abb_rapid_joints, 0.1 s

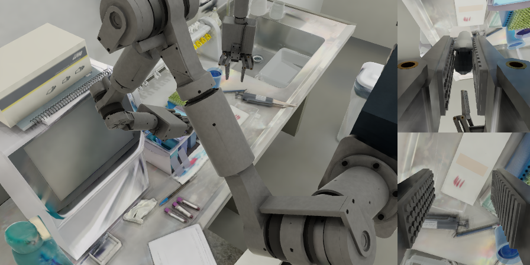R joints -5 66 31 -81 87 101 -42, 437 -151 268, 0 -1 -100, 93 37 0, 41. L joints -51 75 95 -108 106 63 -27, 432 114 272, 3 -75 -66, 99 -7 13, 13. Camera 15 649 961, 39 -55 -73, -82 -58 0
T_ROB_R: MoveAbsJ [-4.7,66.4,31.1,-81.1,87.5,100.6,-42.0], vmax, fine, tool0;
T_ROB_R: g_MoveTo 40.9;
T_ROB_L: MoveAbsJ [-51.3,75.0,95.2,-107.7,105.6,63.3,-26.6], vmax, fine, tool0;
T_ROB_L: g_MoveTo 12.5;

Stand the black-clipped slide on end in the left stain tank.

T_ROB_R: g_MoveTo 41.8;
T_ROB_L: MoveAbsJ [-56.5,80.5,96.5,-106.2,108.8,61.2,-34.4], vmax, fine, tool0;
T_ROB_L: g_MoveTo 8.6;
